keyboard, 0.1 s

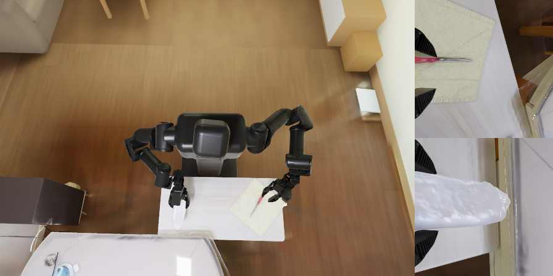R -167 1497 89, -3 80 -60, -100 1 6, 72. L 347 1456 142, -54 74 -40, -78 -26 57, 42. Camera 1595, 0 94 33, 100 0 0

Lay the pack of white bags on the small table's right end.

R> f18 w3 i1 x41
